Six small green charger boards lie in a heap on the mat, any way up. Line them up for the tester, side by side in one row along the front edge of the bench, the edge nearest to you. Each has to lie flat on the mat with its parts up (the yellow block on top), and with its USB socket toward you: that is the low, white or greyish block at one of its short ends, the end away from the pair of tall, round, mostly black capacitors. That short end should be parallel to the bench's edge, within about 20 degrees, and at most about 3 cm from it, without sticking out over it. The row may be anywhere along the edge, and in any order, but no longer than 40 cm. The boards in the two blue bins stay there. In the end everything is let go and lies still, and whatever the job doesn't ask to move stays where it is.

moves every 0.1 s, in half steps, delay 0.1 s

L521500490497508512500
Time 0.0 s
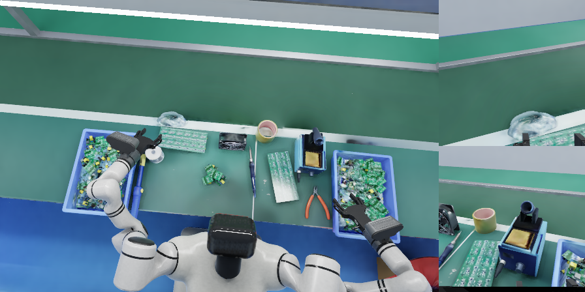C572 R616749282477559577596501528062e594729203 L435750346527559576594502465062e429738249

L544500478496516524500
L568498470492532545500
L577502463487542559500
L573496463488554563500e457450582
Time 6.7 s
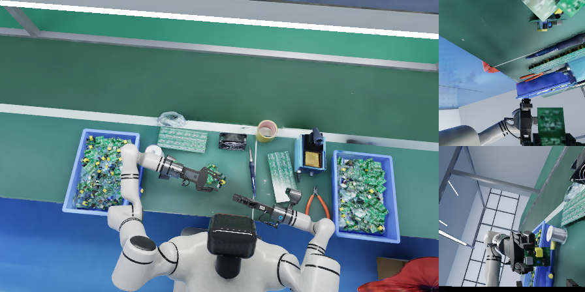C572 R515751283406500534509597524062e571739209 L501746293593525473533474591035e426730264

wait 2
R486496525500504502500
R472492549500506504500
R451488553
R438490548500502504500e497504516
R451492531e509500505
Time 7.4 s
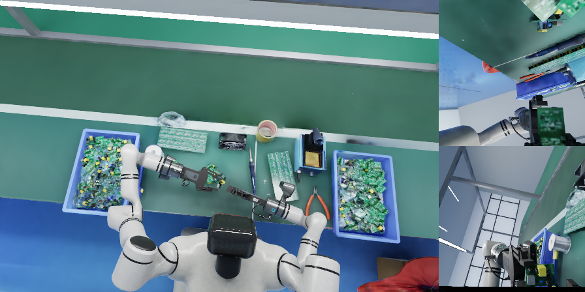C572 R507750292407498537508597524062e568740212 L501746294593525473533474591035e426730264

R471500517
R489502507
R496498502
hold
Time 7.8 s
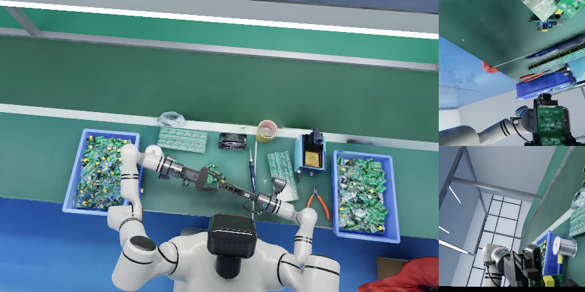C572 R502749295407498537507597524062e568740213 L501746293593525473533474591035e426730264

hold
R500500500500500500460
R500500500500500500460
R500500500500500500460
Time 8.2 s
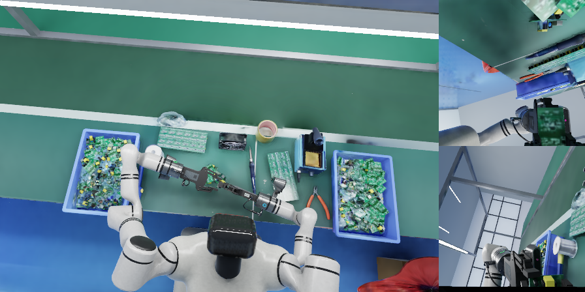C572 R502749295407498538507597524043e569740213 L501746293593525473533474591035e426730264

R500498500500500500464e518498494
R500498500500500500464e518498494
R502498500500500500464
hold
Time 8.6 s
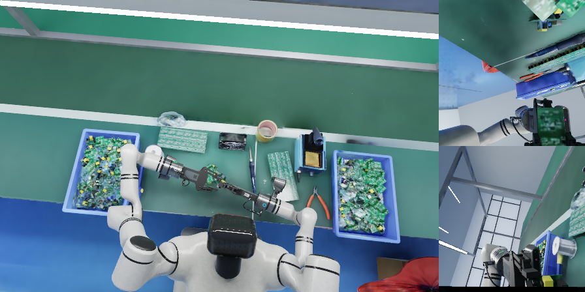C572 R502749295407498538507597524037e570740213 L501746294593525473533474591035e426730264

hold
L500502500500500500514
L500502500500500500514
R525500490502500496490 L484498505500500500511
R551508481503500492490e564484480 L471490509
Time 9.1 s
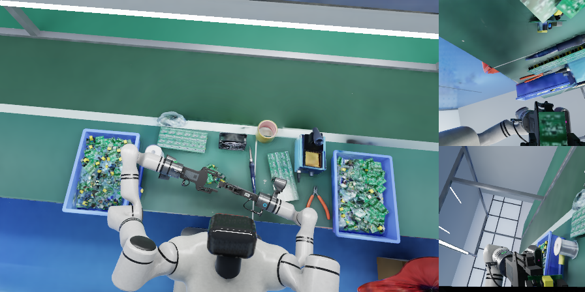C572 R503749295407498538508597524037e572739212 L501746294593525473533474591046e425730265

R571522484515498465490e597472479 L459492516515500513500
R582540495524496434490 L453500518528500524500e448472499
R576542501529490423490 L467518517535498531500e451476490
R569546504531484423490 L481530516537498537500
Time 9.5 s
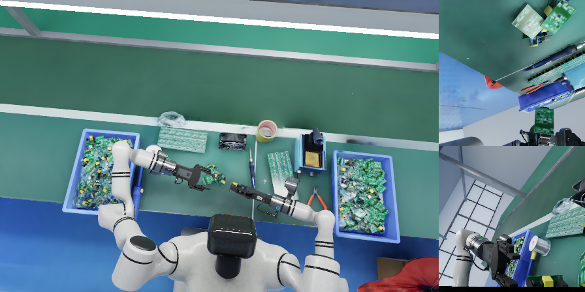C572 R516752292409522536535586537037e588734210 L494746296589539477537466587047e420726265

R563542504529476425490 L495534511538502539500
R561538505527472425490 L501534510536504539500
R556536499525464425490 L505530508535506537500
R555538491519460426490 L507528507536508539500
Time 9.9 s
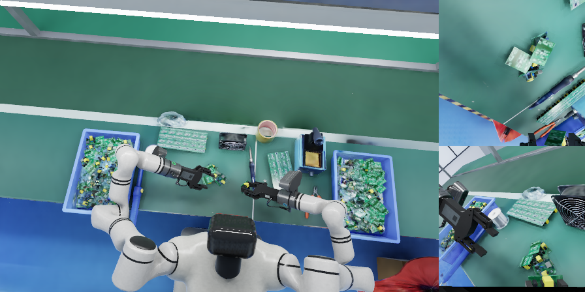C572 R528760293426560530563548561037e604726221 L493754298573567490550457576047e416724265

R555538487516454428490 L509528507534510541500
R557536485512450429490 L509526509534512541500
R556536473506448431490e495454625 L509526509532514541500
R551538463502444436490e472464617 L511526509528514542500
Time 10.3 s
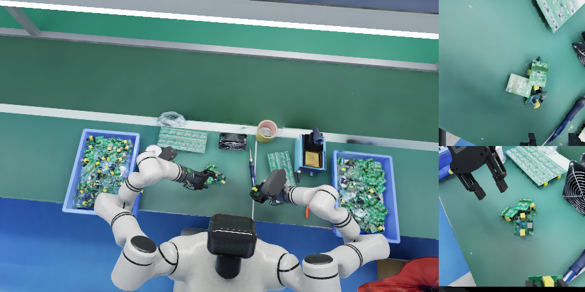C572 R538768289456588517553510584037e610716244 L494761299549587504568459561047e420721273

R539552438496442438490 L515528507526516540500
R527562419491442441490 L515528507524516538500
R512562437490456461490 L514522505515512529500
R501558466494474478490 L514518505510508519500
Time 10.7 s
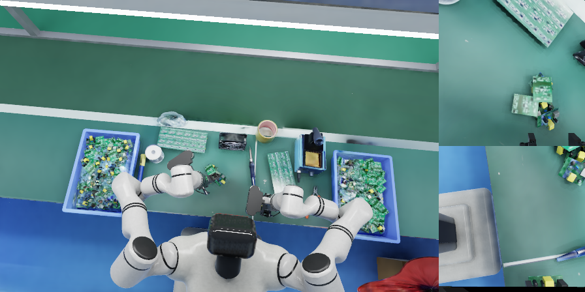C572 R546779275493600502517499599037e601712263 L495768300522596516583472548047e432716284

R501546484499490488490 L508510501505504510500e514478521
R498532496 L506500497e493476517
R498516502 L498496504
R498506500
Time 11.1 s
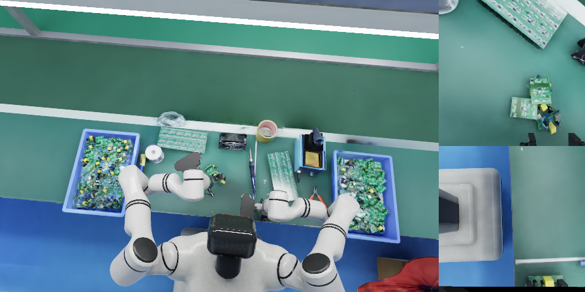C572 R546788272501600500509500600037e596716265 L496769301517597519586476545047e437713288

hold
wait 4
R498502500
R500504500
R500506500
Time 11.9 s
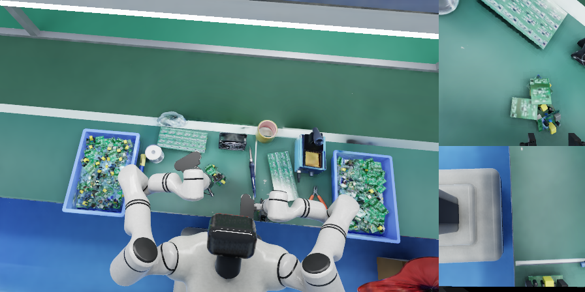C572 R546788272500600500509500600037e596716265 L496769301517597519586476545047e436713288

R500508500
R500506500
R500506500
R500506500
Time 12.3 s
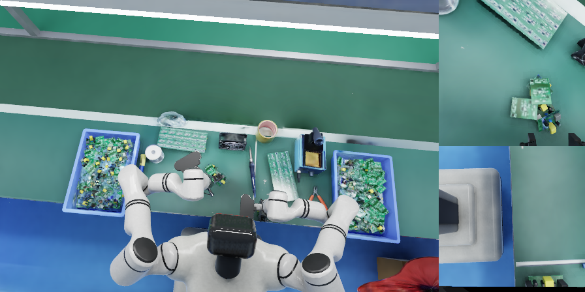C572 R546790272500600500509500600037e596717264 L496769301517597519586476545047e436713288

R500506500
R500506500
R500506500
R500500500
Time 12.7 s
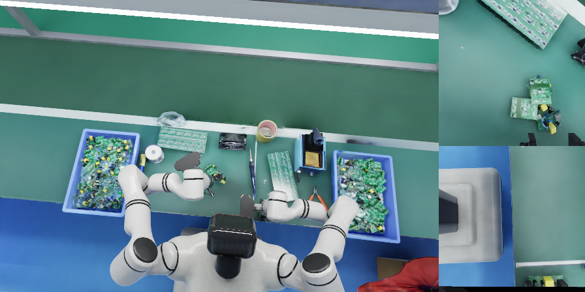C572 R546790272500600500509500600037e596717264 L496769301517597519586476545047e436713288

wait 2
R502496500
R502494500
R502496500
R504498504
R506498503
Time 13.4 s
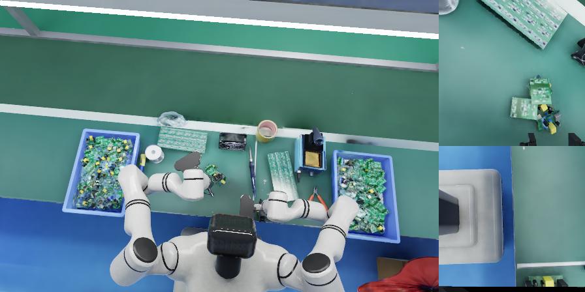C572 R545790272500600500509500600037e596717264 L496769301517597519586476545047e436712288

R506498501500500498514 L488504525498500500511
R506498501500500498509 L477510552496498500511
R504470502500500498507 L468540573494496501507
R506444501 L473568579492498501500
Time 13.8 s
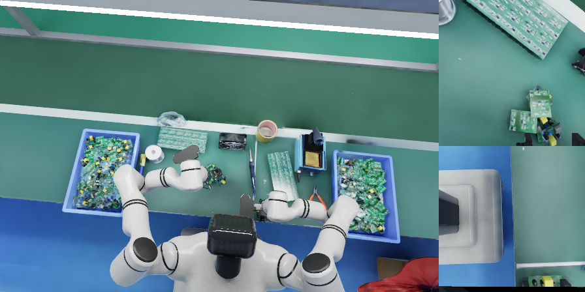C572 R545789272500600500509500600045e596716265 L494771308517597517587477545057e433712288

R504436502 L484566550494494501500
R506436499 L501552516
R504464500 L510540499
R504490500e509470515 L506530501
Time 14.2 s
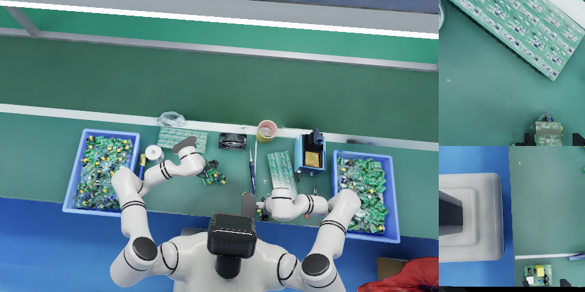C572 R545777272500600500509500600045e594712270 L492783317516598514586479547057e431714286

R504500500e511476509 L504516500
L502506498
hold
hold
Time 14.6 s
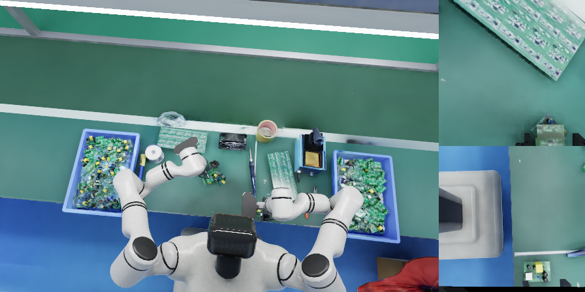C572 R546776272501600500509500600045e595709271 L492786317516598514586479547057e432715285

hold
hold
hold
hold
L500500498500500500460
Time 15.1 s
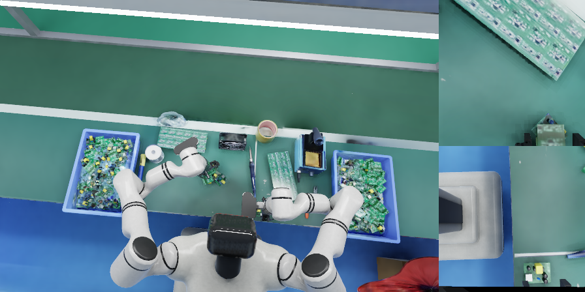C572 R546776272501600500509500600045e595709271 L492786317516598514586479547057e432715285

L500500498500500500460
L500500500500500500460
L500500500500500500466
L500500500500500500466
